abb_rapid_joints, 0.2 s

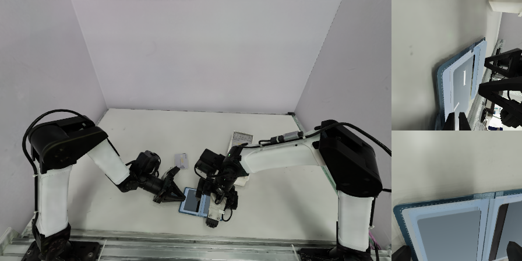R joints 62 114 73 -39 -3 -105, 177 -45 26, 4 19 -98, 20 96 19, 93. L joints -40 114 35 34 50 -53, 195 68 17, -15 -88 -46, -8 -45 89, 5. Camera -183 19 664, 76 0 -65, 2 -100 2
T_ROB_R: MoveAbsJ [62.4,113.7,73.4,-39.4,-2.7,-105.5], vmax, fine, tool0;
T_ROB_R: g_MoveTo 93.1;
T_ROB_L: MoveAbsJ [-39.5,114.5,35.4,34.2,50.2,-53.0], vmax, fine, tool0;
T_ROB_L: g_MoveTo 4.7;

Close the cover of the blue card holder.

T_ROB_R: MoveAbsJ [62.2,114.4,73.5,-38.3,-2.9,-104.9], vmax, fine, tool0;
T_ROB_R: g_MoveTo 94.0;
T_ROB_L: MoveAbsJ [-39.7,115.0,35.6,33.6,49.1,-53.1], vmax, fine, tool0;
T_ROB_L: g_MoveTo 5.0;
